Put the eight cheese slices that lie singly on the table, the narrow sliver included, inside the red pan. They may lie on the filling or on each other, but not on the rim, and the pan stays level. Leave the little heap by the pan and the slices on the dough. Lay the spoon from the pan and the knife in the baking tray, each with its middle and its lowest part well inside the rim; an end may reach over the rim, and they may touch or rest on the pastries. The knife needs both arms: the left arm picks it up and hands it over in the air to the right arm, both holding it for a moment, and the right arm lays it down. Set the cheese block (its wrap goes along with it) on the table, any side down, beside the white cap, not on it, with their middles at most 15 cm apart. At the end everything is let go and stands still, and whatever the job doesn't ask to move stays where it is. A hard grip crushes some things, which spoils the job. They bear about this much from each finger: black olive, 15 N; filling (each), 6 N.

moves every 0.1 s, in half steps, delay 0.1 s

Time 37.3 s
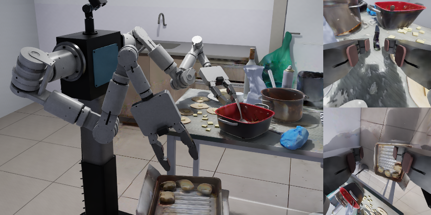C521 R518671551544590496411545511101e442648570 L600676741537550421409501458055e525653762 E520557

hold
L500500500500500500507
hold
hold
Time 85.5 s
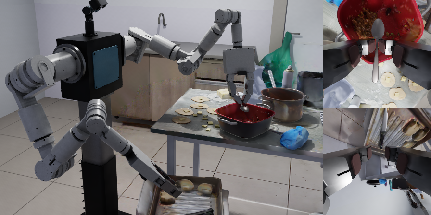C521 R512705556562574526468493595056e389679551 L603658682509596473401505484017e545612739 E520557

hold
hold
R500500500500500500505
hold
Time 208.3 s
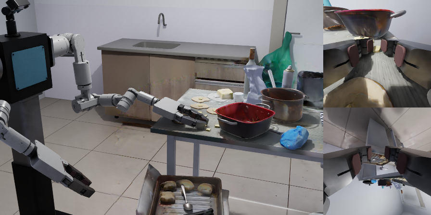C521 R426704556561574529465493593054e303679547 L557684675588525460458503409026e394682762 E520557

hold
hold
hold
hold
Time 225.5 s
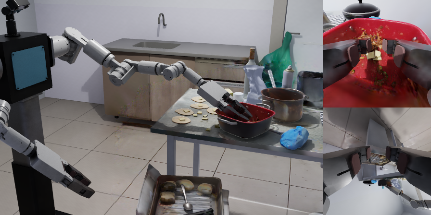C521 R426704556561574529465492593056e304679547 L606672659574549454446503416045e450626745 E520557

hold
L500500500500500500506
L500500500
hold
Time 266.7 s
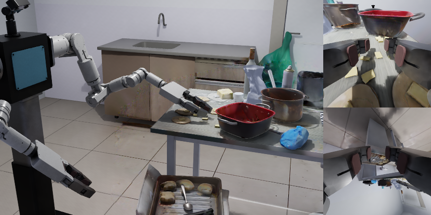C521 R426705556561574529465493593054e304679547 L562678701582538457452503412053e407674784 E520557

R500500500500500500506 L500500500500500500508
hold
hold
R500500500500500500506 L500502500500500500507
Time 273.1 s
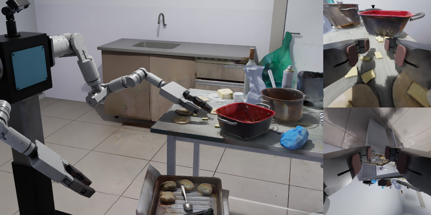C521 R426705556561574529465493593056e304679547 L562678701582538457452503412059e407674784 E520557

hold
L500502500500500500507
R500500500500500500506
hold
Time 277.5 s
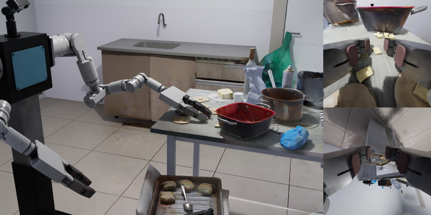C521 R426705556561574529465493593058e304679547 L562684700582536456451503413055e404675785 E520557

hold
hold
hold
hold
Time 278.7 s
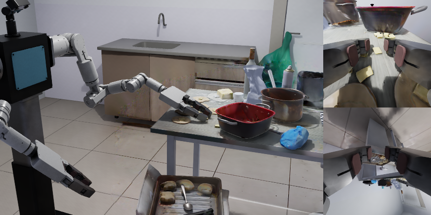C521 R426705556561574529465493593055e304679547 L562684700582536456451503413055e404675785 E520557

hold
hold
hold
hold
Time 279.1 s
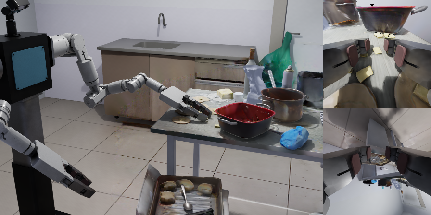C521 R426705556561574529465493593058e304679547 L562684700582536456451503413055e404675785 E520557

hold
hold
hold
hold
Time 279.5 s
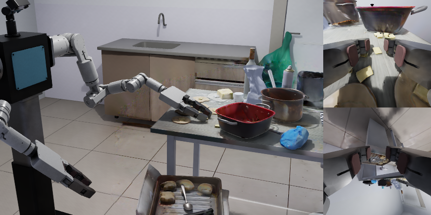C521 R426705556561574529465493593056e304679547 L562684700582536456451503413055e404675785 E520557

hold
R500500500500500500505
hold
L500500500500500500476
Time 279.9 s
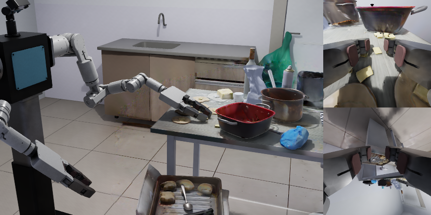C521 R426705556561574529465493593054e304679547 L562684700582536456451503413055e404675785 E520557

R500502500500500500505 L500500500500500500476
hold
hold
R500500500500500500506
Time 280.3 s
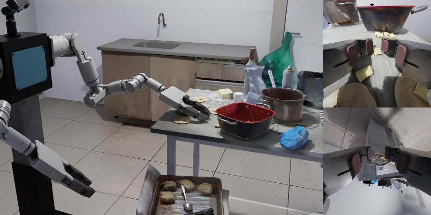C521 R426705556561574529465493593056e304679547 L562684700582536456451503413026e404675785 E520557

L500500500500500500506
hold
R500500500500500500506
hold
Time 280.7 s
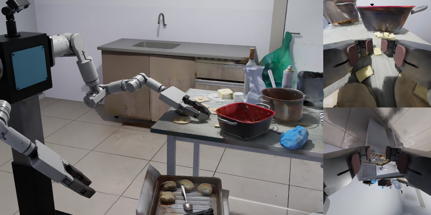C521 R426705556561574529465493593058e304679547 L562684700582536456451503413028e404675785 E520557

hold
R500500500500500500506
hold
hold
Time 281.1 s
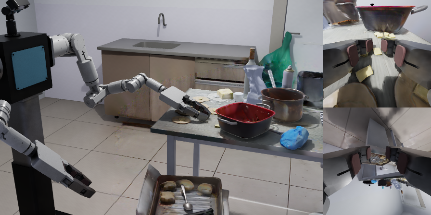C521 R426705556561574529465493593055e304679547 L562684700582536456451503413028e404675785 E520557

R500500500500500500506
hold
hold
R500502500500500500505
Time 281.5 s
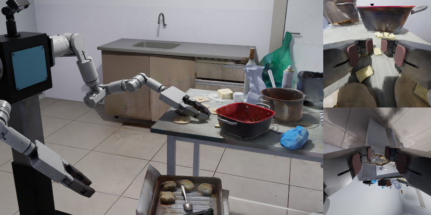C521 R426705556561574529465493593055e304679547 L562684700582536456451503413028e404675785 E520557

hold
hold
R500500500500500500505
hold
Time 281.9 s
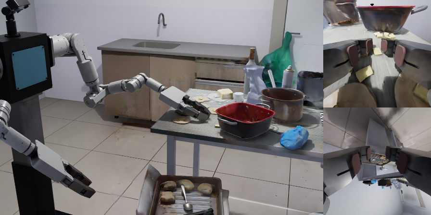C521 R426705556561574529465493593058e304679547 L562684700582536456451503413028e404675785 E520557

hold
hold
hold
hold
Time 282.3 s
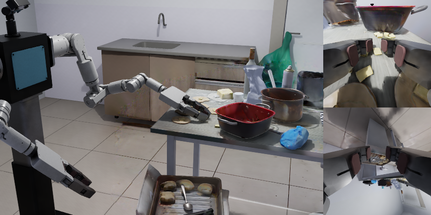C521 R426705556561574529465493593056e304679547 L562684700582536456451503413028e404675785 E520557

hold
hold
hold
hold
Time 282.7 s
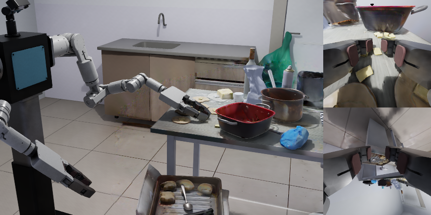C521 R426705556561574529465493593054e304679547 L562684700582536456451503413027e404675785 E520557

R500500500500500500505
hold
hold
R500500500500500500506
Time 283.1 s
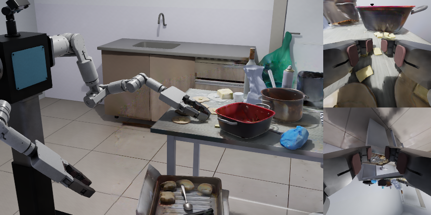C521 R426705556561574529465493593056e304679547 L562684700582536456451503413027e404675785 E520557

hold
hold
R500500500500500500506
hold
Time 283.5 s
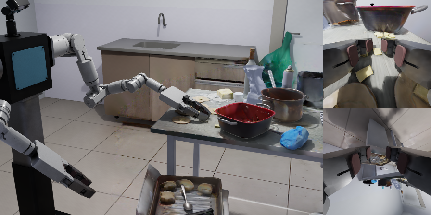C521 R426705556561574529465493593058e304679547 L562684700582536456451503413027e404675785 E520557

hold
R500500500500500500506
hold
hold
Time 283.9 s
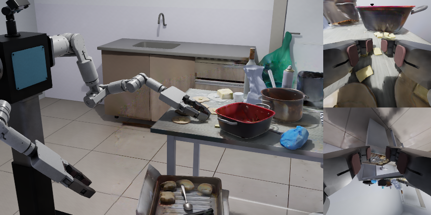C521 R426705556561574529465493593055e304679547 L562684700582536456451503413027e404675785 E520557

R500502500500500500505
L500490500
L500480500
R500500500500500500505 L500468500
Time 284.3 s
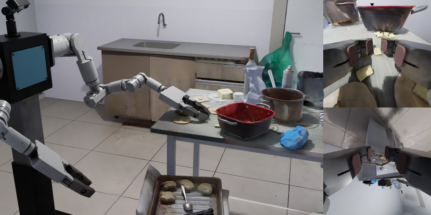C521 R426705556561574529465493593055e304679547 L562684700582537456451503413027e405675785 E520557

L500458500
L502458500
L502460500e523484513
L500476500e515490511
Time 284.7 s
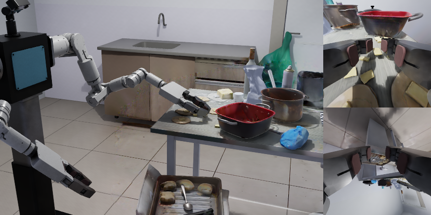C521 R426705556561574529465493593058e304679547 L562677700582537456452503413027e408673786 E520557

L500492500
hold
hold
hold
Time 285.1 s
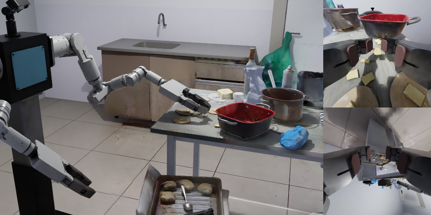C521 R426705556561574529465493593057e304679547 L562674700582537456451503413027e409672787 E520557

hold
R500500500500500500505
hold
hold
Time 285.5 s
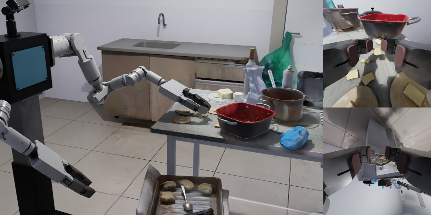C521 R426705556561574529465493593054e304679547 L562674700582537456451503413027e409672787 E520557

R500500500500500500506
hold
hold
R500500500500500500505
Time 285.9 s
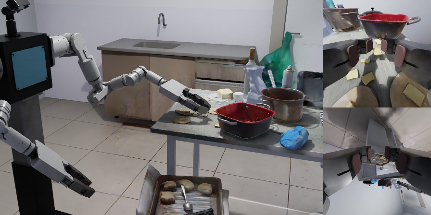C521 R426705556561574529465493593055e304679547 L562674700582537456451503413027e409672787 E520557

hold
hold
R500502500500500500505
hold
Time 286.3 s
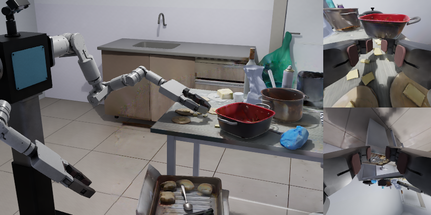C521 R426705556561574529465493593057e304679547 L562674700582537456451503413027e409672787 E520557

hold
hold
hold
hold
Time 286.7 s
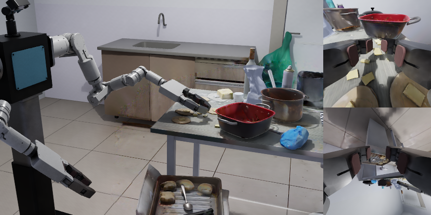C521 R426705556561574529465493593056e304679547 L562674700582537456451503413027e409672787 E520557

hold
hold
hold
hold
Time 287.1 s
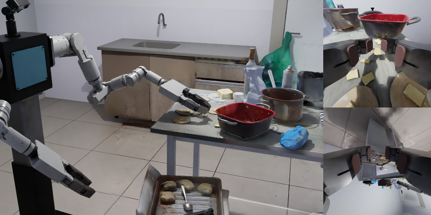C521 R426705556561574529465493593054e304679547 L562674700582537456451503413027e409672787 E520557

R500500500500500500506
hold
hold
R500500500500500500506
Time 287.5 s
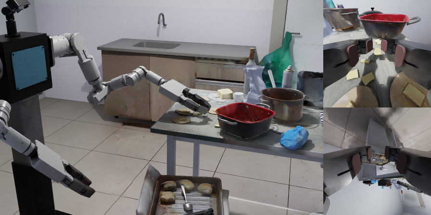C521 R426705556561574529465493593056e304679547 L562674700582537456451503413027e409672787 E520557

hold
hold
R500500500500500500505
hold
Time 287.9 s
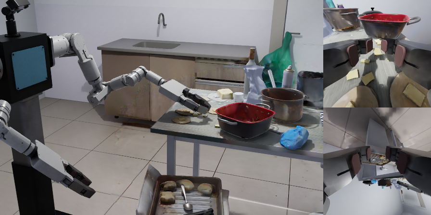C521 R426705556561574529465493593058e304679547 L562674700582537456451503413027e409672787 E520557

hold
hold
hold
hold
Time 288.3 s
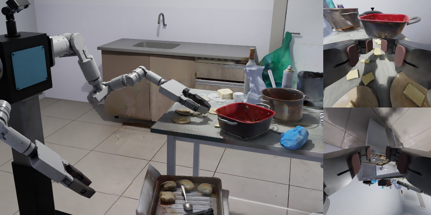C521 R426705556561574529465493593056e304679547 L562674700582537456451503413027e409672787 E520557

hold
hold
hold
hold
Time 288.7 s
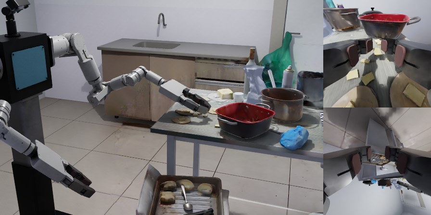C521 R426705556561574529465493593055e304679547 L562674700582537456451503413027e409672787 E520557

hold
hold
hold
R500500500500500500505
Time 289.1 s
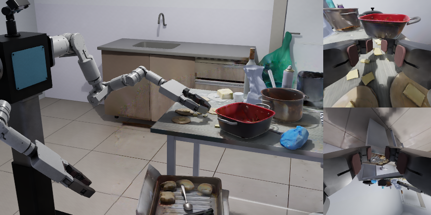C521 R426705556561574529465493593056e304679547 L562674700582537456451503413027e409672787 E520557

hold
hold
R500502500500500500506
hold
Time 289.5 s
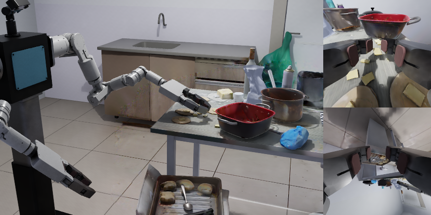C521 R426705556561574529465493593058e304679547 L562674700582537456451503413027e409672787 E520557

hold
R500500500500500500505
hold
hold
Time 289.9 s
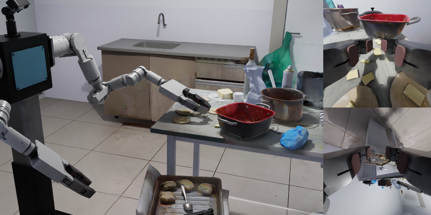C521 R426705556561574529465493593055e304679547 L562674700582537456451503413027e409672787 E520557

L500486500500500502500
L500472498
L509446489502500502500
L515432483504500506500
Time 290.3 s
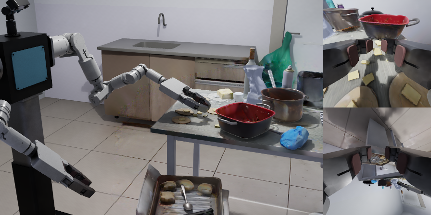C521 R426705556561574529465493593054e304679547 L562671700581539456452503413027e413669786 E520557

L534408464504500506500
L549396447502500504500
L572424434502500504500
R500500500500500500505 L588458429502498506500
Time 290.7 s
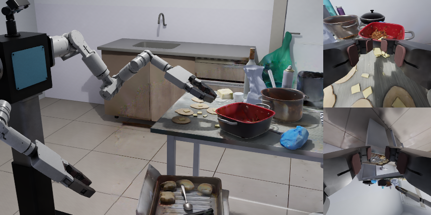C521 R426705556561574529465492593056e304679547 L570655692580544458452503412027e430658779 E520557

L594506435
L597536436502498502500
R500500500500500500505 L593560445
L589552445500498502500
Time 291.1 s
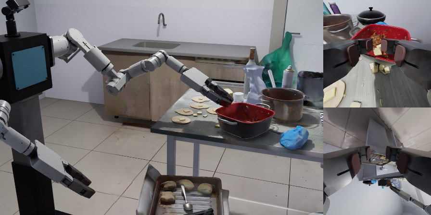C521 R426705556561574529465492593058e304679547 L590659678578547459453503412027e442645764 E520557

L579550453500496504500
R500500502500500500505 L571544456
L552528467
L533518480
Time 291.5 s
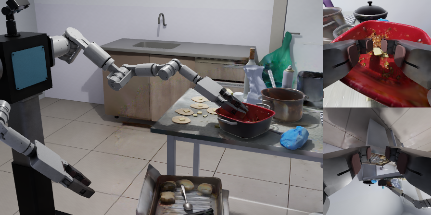C521 R426705556561574529465493593054e303679547 L606669669578548461454502411027e448634750 E520557

R500500500500500500506 L515506489
L504502496
hold
R500500500500500500506
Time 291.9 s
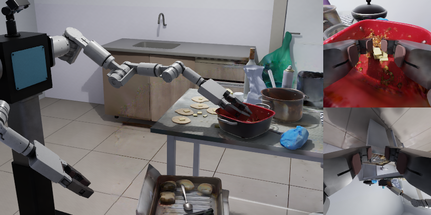C521 R425705555561574528465493594055e303679547 L609670666578548461454502411027e450630746 E520557

hold
hold
R500502500500500500506
hold
